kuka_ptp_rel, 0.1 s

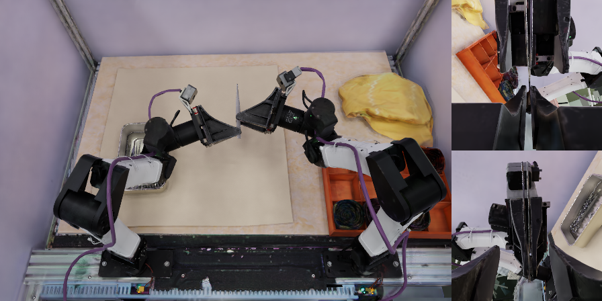R joints 27 97 47 62 -45 74, 318 12 257, 30 94 14, 40 0 -91, 57. L joints -22 91 34 70 49 -76, 290 33 239, 32 -94 14, -41 -1 91, 2. Camera -162 27 960, 48 3 -88, 1 -100 -3

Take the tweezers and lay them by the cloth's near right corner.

R: GRIP(17.8)
L: GRIP(0.0)
